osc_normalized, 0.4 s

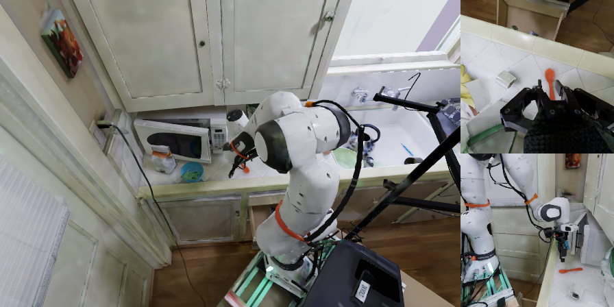R 383 -260 101, -10 -21 -97, 47 85 -23, 38. Camera -25 336 1051, 41 -47 -78, -75 -66 0

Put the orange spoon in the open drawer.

[0.167, -0.092, 0.016, 0.024, -0.052, 0.056, 0.14]
